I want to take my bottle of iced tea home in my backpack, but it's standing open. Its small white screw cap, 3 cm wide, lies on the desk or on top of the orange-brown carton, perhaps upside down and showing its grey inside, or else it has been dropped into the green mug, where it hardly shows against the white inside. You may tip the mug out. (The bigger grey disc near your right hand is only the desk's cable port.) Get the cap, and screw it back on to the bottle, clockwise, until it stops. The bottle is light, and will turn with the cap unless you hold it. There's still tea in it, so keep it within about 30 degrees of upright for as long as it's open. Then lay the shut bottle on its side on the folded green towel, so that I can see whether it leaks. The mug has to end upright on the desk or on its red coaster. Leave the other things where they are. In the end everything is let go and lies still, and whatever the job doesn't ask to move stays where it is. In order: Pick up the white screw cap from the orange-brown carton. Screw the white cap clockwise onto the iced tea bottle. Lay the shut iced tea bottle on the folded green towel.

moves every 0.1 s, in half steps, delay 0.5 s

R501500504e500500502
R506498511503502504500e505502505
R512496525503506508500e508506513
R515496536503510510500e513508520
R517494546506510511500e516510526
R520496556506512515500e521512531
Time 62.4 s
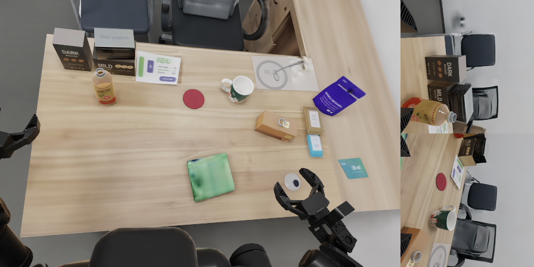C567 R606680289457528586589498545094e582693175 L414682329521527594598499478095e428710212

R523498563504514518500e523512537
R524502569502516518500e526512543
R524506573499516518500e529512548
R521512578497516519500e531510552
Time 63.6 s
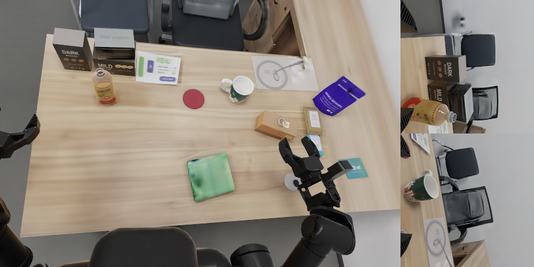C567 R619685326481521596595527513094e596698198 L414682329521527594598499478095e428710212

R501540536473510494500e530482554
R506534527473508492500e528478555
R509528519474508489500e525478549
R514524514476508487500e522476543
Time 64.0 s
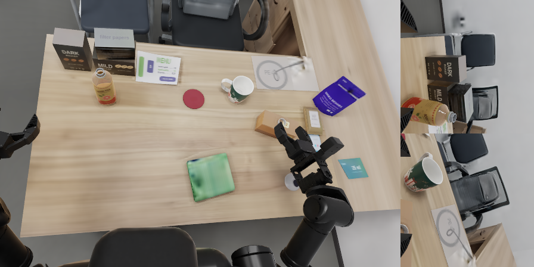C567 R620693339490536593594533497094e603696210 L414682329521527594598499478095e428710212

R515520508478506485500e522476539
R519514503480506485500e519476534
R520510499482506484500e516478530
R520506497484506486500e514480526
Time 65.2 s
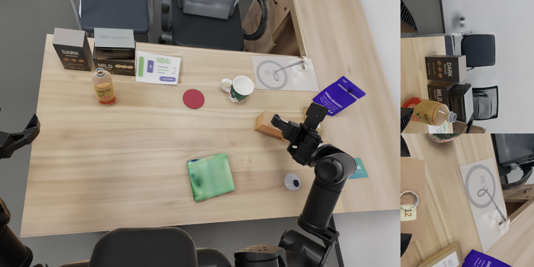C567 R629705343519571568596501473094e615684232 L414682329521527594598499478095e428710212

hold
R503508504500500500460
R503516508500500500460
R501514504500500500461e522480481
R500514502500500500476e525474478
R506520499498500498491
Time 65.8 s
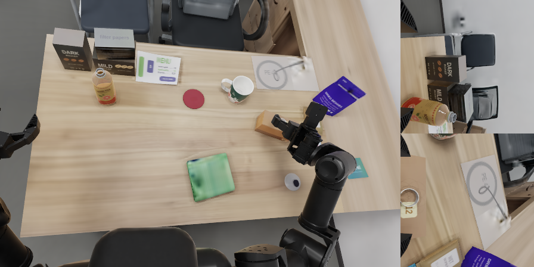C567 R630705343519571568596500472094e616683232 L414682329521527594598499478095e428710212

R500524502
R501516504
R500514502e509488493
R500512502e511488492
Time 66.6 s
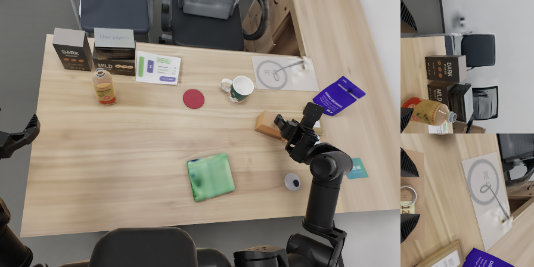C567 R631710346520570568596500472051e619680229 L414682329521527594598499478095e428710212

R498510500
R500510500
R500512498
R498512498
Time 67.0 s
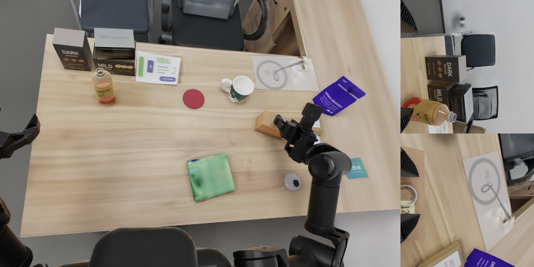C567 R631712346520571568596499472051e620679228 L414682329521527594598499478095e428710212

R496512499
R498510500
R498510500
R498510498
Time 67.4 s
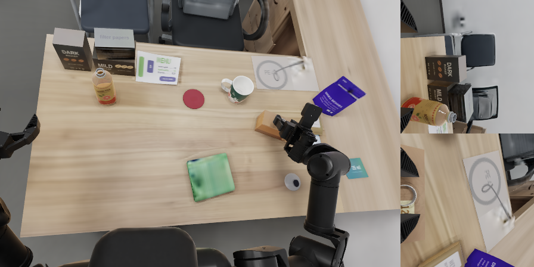C567 R632713346520571568596499472051e620679228 L414682329521527594598499478095e428710212

R498510498
R498508498
R498504498500500502460
R498504498500500502460
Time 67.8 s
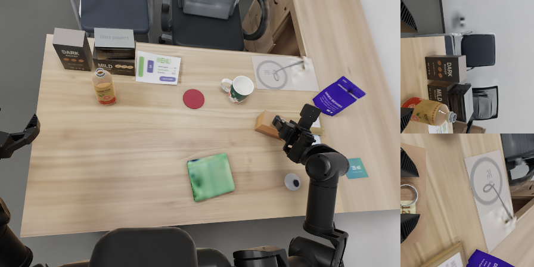C567 R632714346520571568596499472051e619679228 L414682329521527594598499478095e428710212

R498502500500500502460
R498502500500500502472
R498502500500500500472
R498500500500500500472
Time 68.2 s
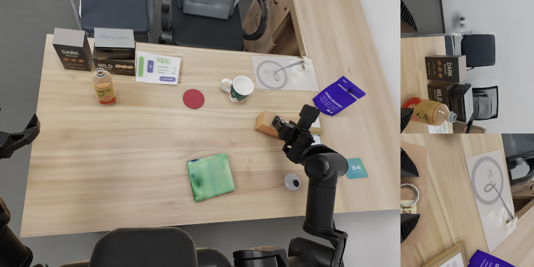C567 R632715346520571568596499472042e619680228 L414682329521527594598499478095e428710212

hold
hold
hold
hold
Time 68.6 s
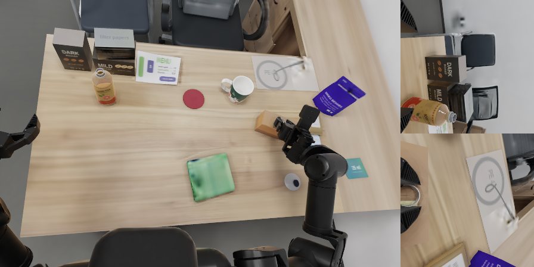C567 R631716346520571568596500472030e619680228 L414682329521527594598499478095e428710212

R498490500
R496480501
R494456501
R492440501
R490432503
R490434503
R494448503e521466505
R500462502e524466497
R502488498
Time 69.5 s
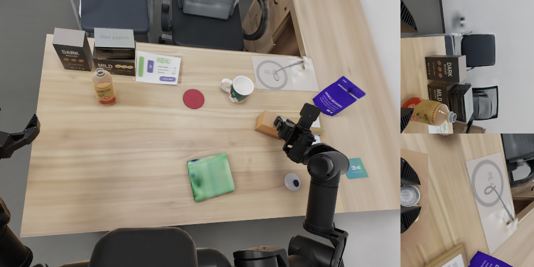C567 R629709345519572567596500472030e620679229 L414682329521527594598499478095e428710212

hold
hold
hold
hold
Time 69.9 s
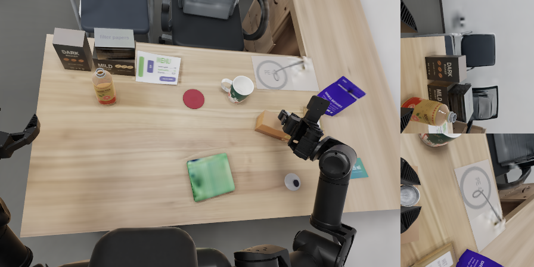C567 R628698346519571568596500472030e622675232 L414682329521527594598499478095e428710212

R480506505501496506490e500502500
R418524518501486522490e493510505
R334540525502472544490e485520510
R261546521503462564490e478530513
R212532508501458579490e470536516
R189506485498458589490e465540521
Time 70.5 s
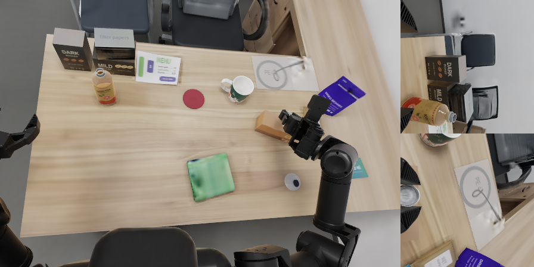C567 R626698346518571568596502473030e622674232 L414682329521527594598499478095e428710212

R192474462495460594490e460540520
R218450444491464594490e458540520
R260434441486472591490e458536520
R310434444481480581490e462532517
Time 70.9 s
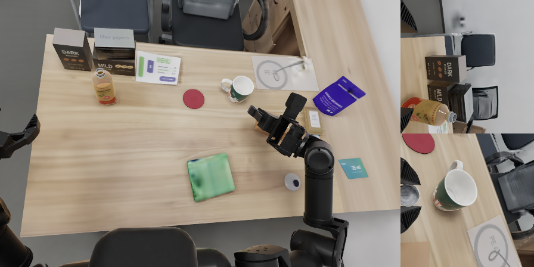C567 R580705350469566568589545497030e618679234 L414682329521527594598499478095e428710212

R358442451481486565490e466526515
R402458463484490547490e473518512
R442474478492494527490e485510508
R479490491497498510490e492504503
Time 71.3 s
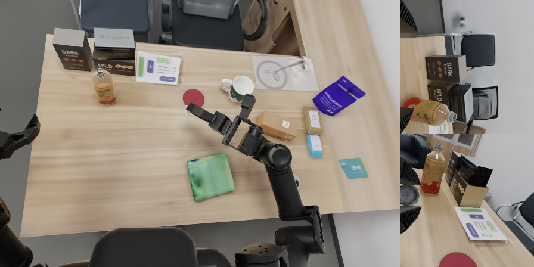C567 R522695341419527552537592510030e611686238 L414682329521527594598499478095e428710212

R494496497
R498498500
hold
hold
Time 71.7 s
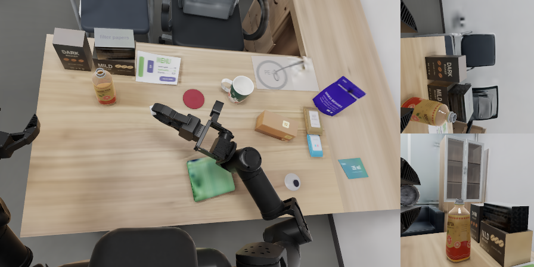C567 R500686334410501544501600500030e605691240 L414682329521527594598499478095e428710212

hold
L510500501500504500460
L520500501502508498460
L542502500504516497460
L559506500503522495476e491498477
L569508501505524495492e485496476
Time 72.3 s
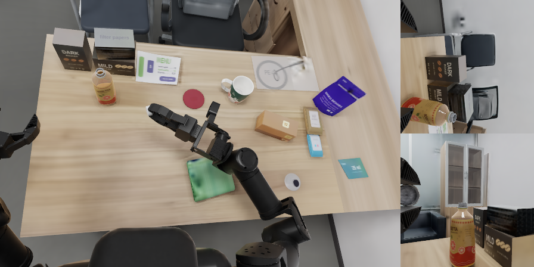C567 R499685334410500544500600500030e605691241 L414682329521527594598499478095e428710212

L566508499506526497500
L558510498501522496500
L559508500501522496500
L569504501505526495500e479494491
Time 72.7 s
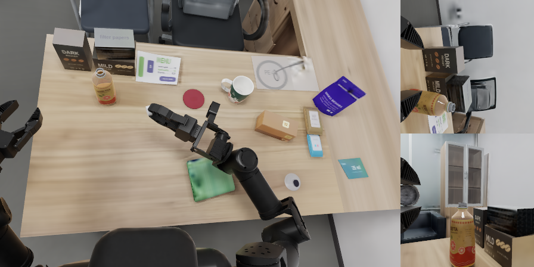C567 R499685334410500544500600500030e605691241 L422682329532524592595497468052e428710210

L561506502505522495500e474492489
L557510500504522497500
L569508501503526495500
L561506502503522495500
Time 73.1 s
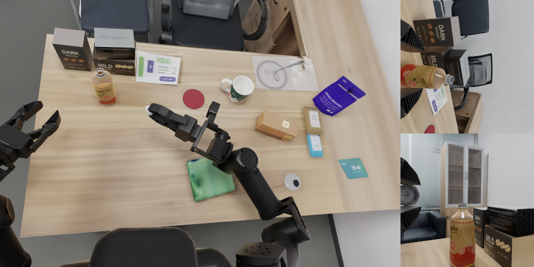C567 R499685334410500544500600500030e605691241 L435682329548520586588497452050e426709207

L561504502503522495500e479494509
L569504501505526495500e474492514
L559506500504522497500
L561506500504522497500
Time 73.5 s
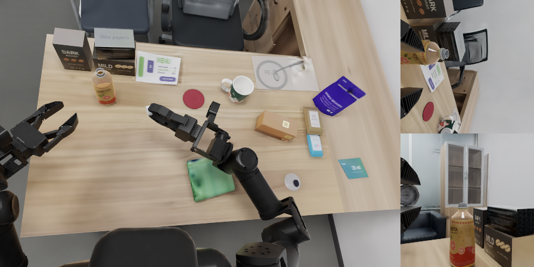C567 R499685334410500544500600500030e605691241 L449683329563515576578496437050e422708207

L569502501505526495500
L561504502503522495500
L561504502506522497500e490494530
L563502499506524497500e489492534
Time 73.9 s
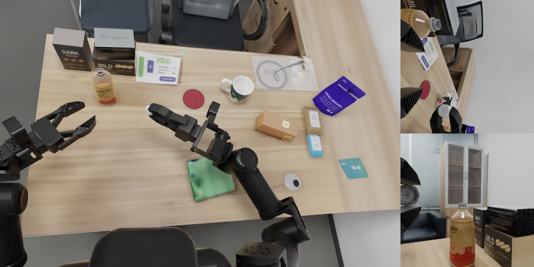C567 R499685334410500544500600500030e605691241 L461684329575510566566496425050e420708210

L557504500504522497500
L533502502502512498500
L527502502502510498500
L528500500502510498500
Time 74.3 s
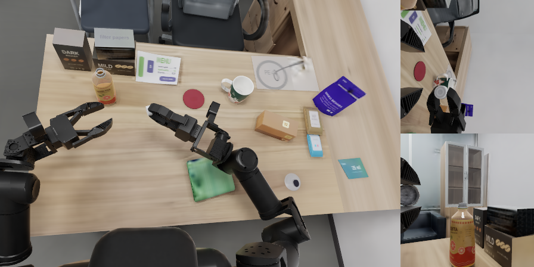C567 R499685334410500544500600500030e605691241 L474684329585505553553498415050e420707216

L528500500502510498500
L522500501502508498500e492494515
L518502501502506498500e490494514
L512504500
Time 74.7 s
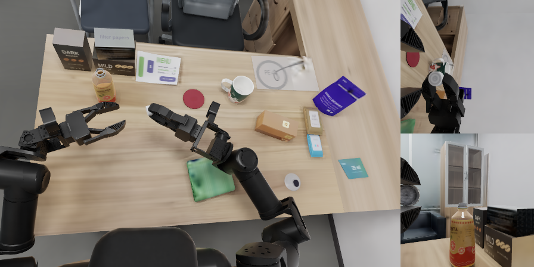C567 R499685334410500544500600500030e605691241 L482684329590503543543499410050e419706221

L514502500500506500500
L514500500502506500500
L514500502502506500500
L512502500
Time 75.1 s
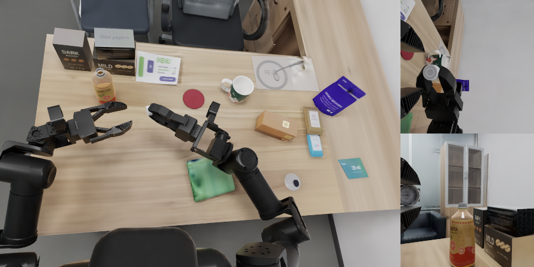C567 R499685334410500544500600500029e605691241 L487684329593501537537500407050e419706224

L506500501
hold
hold
hold
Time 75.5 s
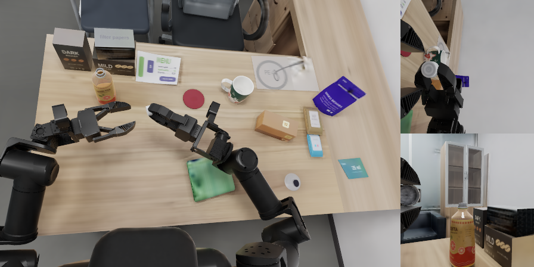C567 R499685334410500544500600500030e605691241 L490685329594500534534500406050e419706225

L509500505
L517500508
L525498509
L526500511
L523500509
L515500506e489494510
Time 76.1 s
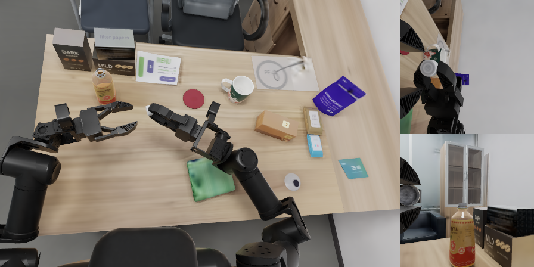C567 R499685334410500544500600500029e605691241 L491685329594501533533500406050e420706227

L513500504e485492508
L511502505
L515500504
L513500504
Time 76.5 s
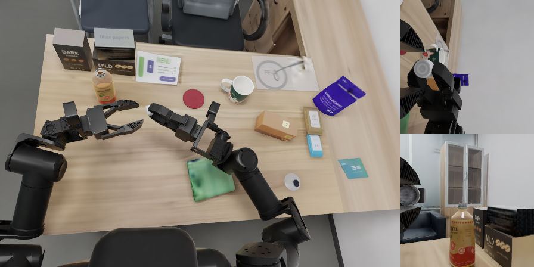C567 R499685334410500544500600500029e605691241 L496685331594500533533500406050e421706229

L512502502
L511502505
L506500503500500500460e491494505
L502500502500500500460e488494504
